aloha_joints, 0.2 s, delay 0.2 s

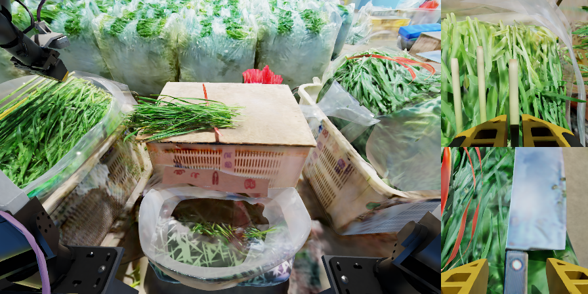R joints -41 124 135 -63 -15 -36, 435 -623 270, 62 -20 -76, -6 -98 21, 41. L joints 28 116 108 -58 14 36, 443 496 179, 47 -2 -88, -17 -98 -7, 7. Camera -73 -1 404, 72 2 -69, 4 -100 0
[0.495, 2.019, 1.892, -1.011, 0.239, 0.632, 0.07, -0.715, 2.158, 2.360, -1.103, -0.259, -0.634, 0.44]

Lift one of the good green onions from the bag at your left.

[0.494, 2.003, 1.899, -1.013, 0.243, 0.639, 0.04, -0.714, 2.164, 2.364, -1.107, -0.247, -0.626, 0.44]
